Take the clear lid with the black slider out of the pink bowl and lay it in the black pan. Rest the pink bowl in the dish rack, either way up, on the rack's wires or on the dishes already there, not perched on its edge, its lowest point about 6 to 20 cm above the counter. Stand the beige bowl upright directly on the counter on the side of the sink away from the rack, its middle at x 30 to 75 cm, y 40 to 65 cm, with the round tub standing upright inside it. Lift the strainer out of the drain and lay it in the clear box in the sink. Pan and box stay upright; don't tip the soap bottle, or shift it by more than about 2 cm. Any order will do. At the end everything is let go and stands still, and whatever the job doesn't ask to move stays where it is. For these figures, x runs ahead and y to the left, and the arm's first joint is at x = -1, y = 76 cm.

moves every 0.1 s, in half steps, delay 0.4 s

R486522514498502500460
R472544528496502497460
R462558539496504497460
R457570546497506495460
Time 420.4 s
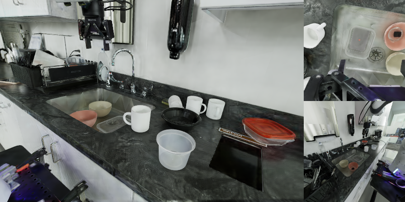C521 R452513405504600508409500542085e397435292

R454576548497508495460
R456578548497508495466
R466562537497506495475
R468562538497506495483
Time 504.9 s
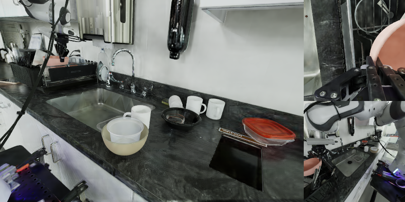C521 R360539496479597513420476554005e403464372

R495504505
R497502504
R497502504
R497502504
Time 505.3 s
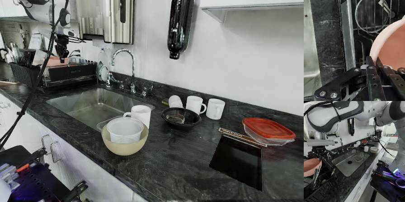C521 R359540497480597513419476554005e403464372

hold
hold
hold
R499500496498500500522
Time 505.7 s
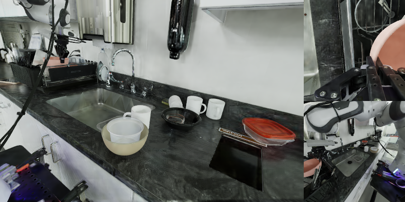C521 R359540498480597514419476553005e402465372

R499500496498500500522
R501500496498500500520
R501496496498500500512
R507472493
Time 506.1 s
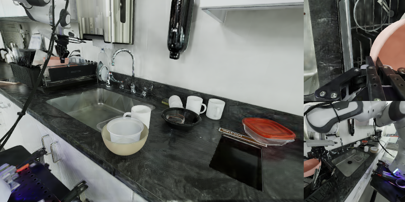C521 R359540498480597514419475553006e402465373

R510450489
R519416483
R526392474
R537374457498500500540
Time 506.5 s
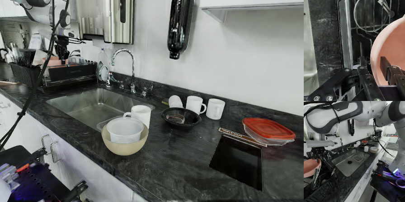C521 R359541498480597513419476553026e402465373

R545370442498500500540
R538406449498500500540
R528446460498500498540
R517484470498500498540
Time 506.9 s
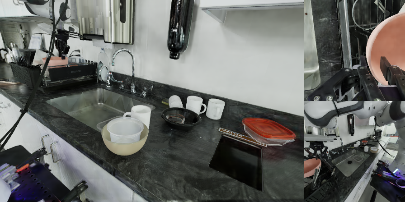C521 R361529497479597513419475553028e402463371

R509506477498500498532
R509510479498500498524
R509506483498500500516
R508500485500500500507
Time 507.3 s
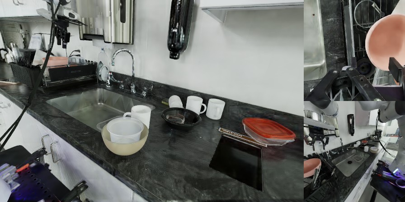C521 R365516493479597514419475553061e404458367

R506498489
R501496492
R496498497
R496500501
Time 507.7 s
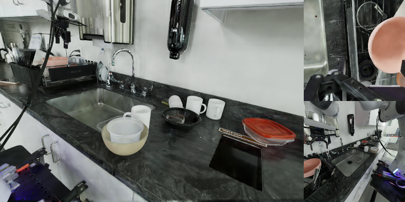C521 R366517492480597512419476553085e404457366

R495502505
R497502506
R499502506
R499502506
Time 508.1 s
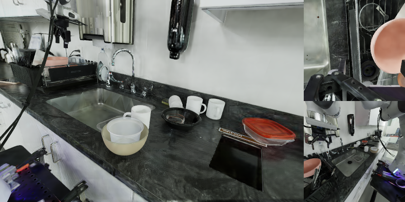C521 R366517490480597513419476553085e404455364

R499502506
R499502504
R499502504
R499502504
R499502504
R499502504
R497500504
R497500504
R497498504
R499498504
R499498504
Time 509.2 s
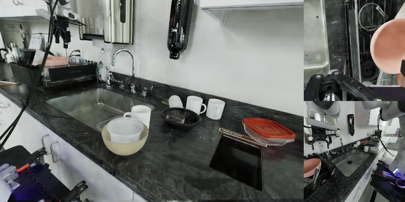C521 R366517490480597513419476553085e404455364

hold
hold
hold
hold
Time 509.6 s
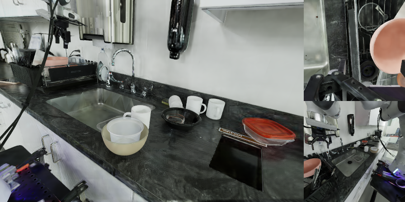C521 R366517491479597513419476553085e404455364

hold
hold
hold
hold
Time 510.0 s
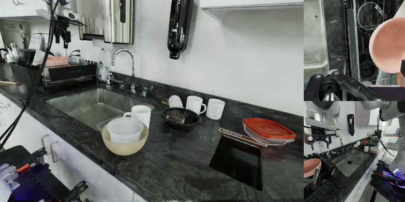C521 R366517491479597513419475553085e404456365

hold
hold
hold
hold
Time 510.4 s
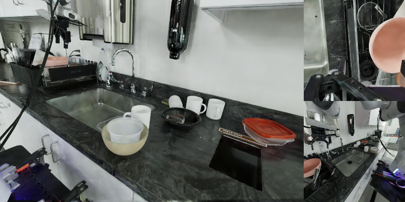C521 R366517491479597513419475553085e404456365

hold
hold
hold
hold
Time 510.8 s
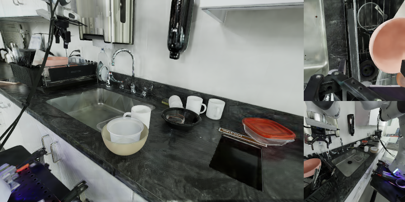C521 R366517491479597513419475553085e404456365

done
